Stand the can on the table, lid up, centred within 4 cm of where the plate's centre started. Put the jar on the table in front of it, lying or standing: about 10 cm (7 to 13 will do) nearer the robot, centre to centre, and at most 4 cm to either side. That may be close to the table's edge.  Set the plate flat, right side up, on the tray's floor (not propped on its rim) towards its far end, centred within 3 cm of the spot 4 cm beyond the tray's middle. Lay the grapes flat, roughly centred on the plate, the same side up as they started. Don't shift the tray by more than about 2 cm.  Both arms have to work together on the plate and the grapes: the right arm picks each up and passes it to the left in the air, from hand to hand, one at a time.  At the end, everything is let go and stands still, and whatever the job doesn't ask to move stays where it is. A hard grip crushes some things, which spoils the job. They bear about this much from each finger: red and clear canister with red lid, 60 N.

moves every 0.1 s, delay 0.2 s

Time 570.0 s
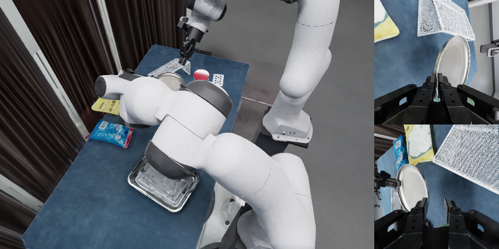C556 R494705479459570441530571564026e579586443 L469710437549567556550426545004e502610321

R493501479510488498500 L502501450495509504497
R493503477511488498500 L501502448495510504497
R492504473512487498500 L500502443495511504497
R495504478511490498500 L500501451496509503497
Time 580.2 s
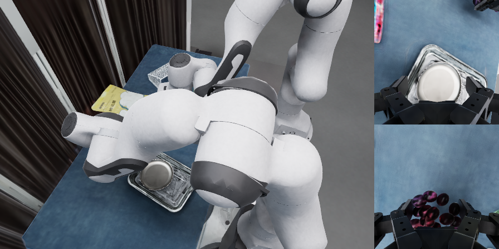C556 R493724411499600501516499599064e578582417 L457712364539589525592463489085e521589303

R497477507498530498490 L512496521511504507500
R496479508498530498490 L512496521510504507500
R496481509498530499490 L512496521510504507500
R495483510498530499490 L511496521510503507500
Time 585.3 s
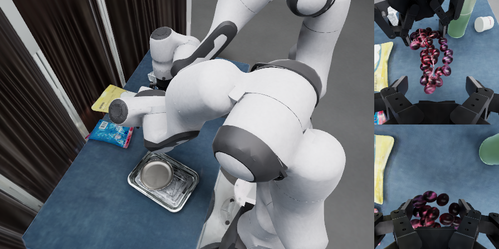C556 R480712427500600500600500496064e577583420 L475704402525579556591500459085e532584310

L512522528500498498500
L508517521
L503511515
L499506509
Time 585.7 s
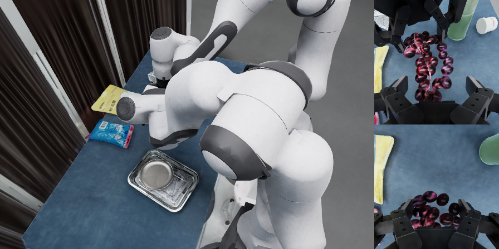C556 R480712427500600500600500496064e577583420 L479710408525579556591500459085e529586311

L496502507
L496501506
L496500506
L497501506500499500460
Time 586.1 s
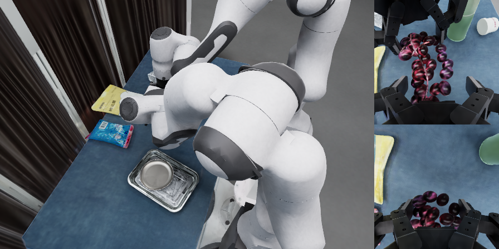C556 R480712427500600500600500496064e577583420 L479711409525579556591500460085e527587311

L497501506500499500460
L499502504500500500460
L499502502500500500460
L500502500500501500460
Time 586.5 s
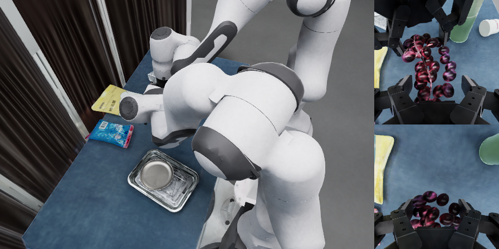C556 R480712427500600500600500496064e577583420 L479710410524578557592500461064e526587311

L501502499500501499460
R498500499 L501502498500501500460
R498500499 L501502498500501500460
R498500499 L501502498
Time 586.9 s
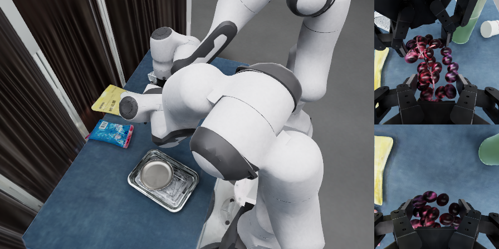C556 R480712428500600500600500495064e577583420 L478711411524578557592500461057e525588312

R498499499 L501502498
R498499499 L501501498
R498499499 L501501498
R498499499500500500521 L501501498
R498499499500500500521 L501501498
R498499499500500500521 L501501498
R499499499500500500515 L502501499500501500460
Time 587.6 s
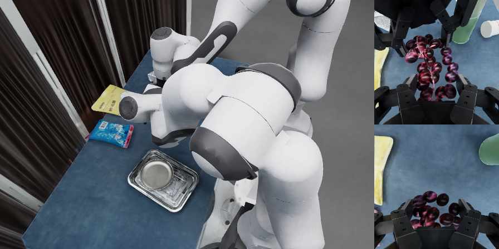C556 R480712428500600500600500496070e577583420 L478711411524578557592500461054e525588311

R501500499500500499506 L501498500500500500460
R503501500 L500496500500500500460
R503502501 L500496500
R503502501 L500496500
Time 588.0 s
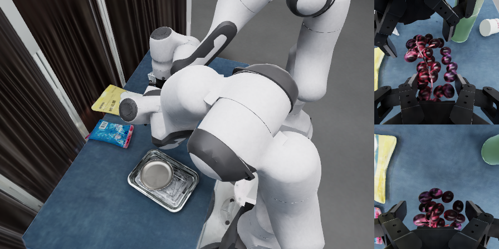C556 R479712427499600500600501496085e577583420 L478712410525578557592500460053e525588311

R503502501 L500496500
R503502501 L500496500
R503502501 L500496500
R503502501 L500496500
R502497504 L496498495500501500490
R501492507 L491499490500502500490
R501482513 L487503476500505500490
R500472518 L483507463500507500490
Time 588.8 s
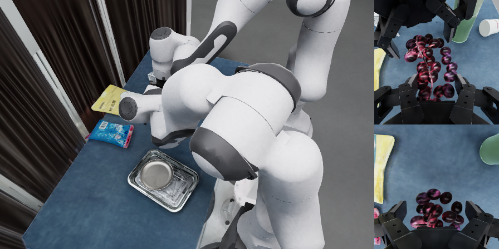C556 R480712428501600500600499496085e577583420 L478711410525578557591500459053e525588311

R500469519 L483508461500507500490
R500467520 L487510457500508500490
R501469519 L492512456500508500490
R501470519 L496513454500509500490
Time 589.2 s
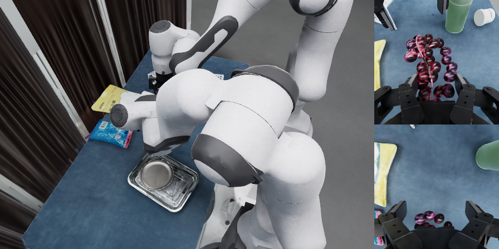C556 R480706432501600501600499495085e580582421 L474713400529579555589500454053e525587309

R501477515 L499511462500507500490
R500478515 L500512460500507500490
R500479515 L501512458500508500490
R500478517 L501514453500509501490
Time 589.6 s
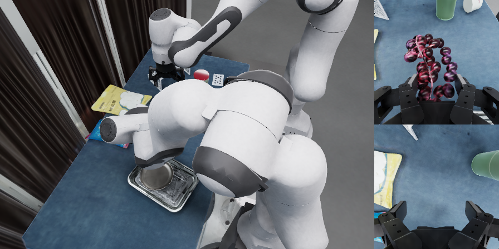C556 R480699437501600501600499495085e583580421 L472715388533578553585500447053e524588305

R500481514 L501512460500507501490
R500485511 L500512459500507500490
R500488508 L501512457500508500490
R500489507 L500513453500509500490
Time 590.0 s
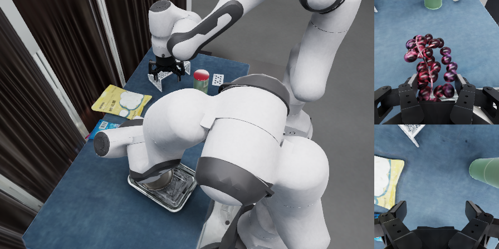C556 R480695441501600501600499495085e585580421 L472718377537578550581500441053e524588302

R500491506 L500512462500507500490
R500492505 L500513461500507500490
R500493504 L501515460500508500490
R500494503 L501517456501509500490
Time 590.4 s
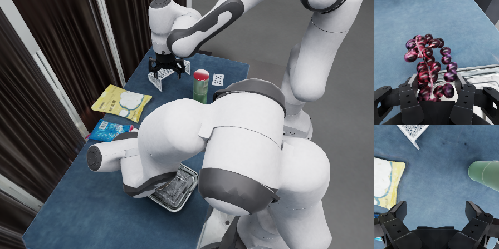C556 R480693442501600501600499495085e586580421 L471721364540579547577499436053e523588300

R500495502 L501515467501507500490
R500497501 L499521469502507500490
L498528470502509499490
L499526478502508499490
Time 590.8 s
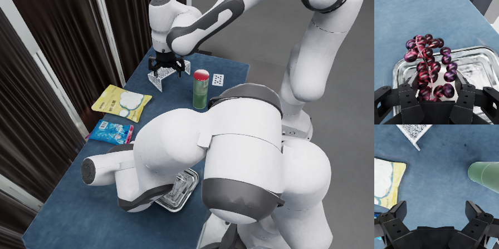C556 R480692443500600500600500496085e586580421 L470724353542580543572500430053e522589297

L498529486502506498490
L496530493503505499490
L495529498502504499490
L494528501502502500490
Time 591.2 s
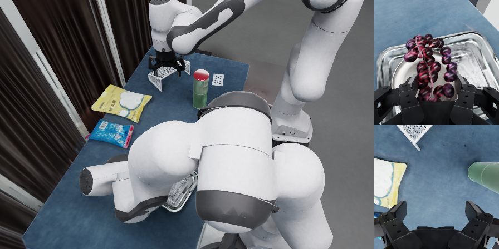C556 R480692443500600500600500496085e587580421 L471730346546579540567499426053e519591295

L493523503
L493519504
L494515504
L494513503
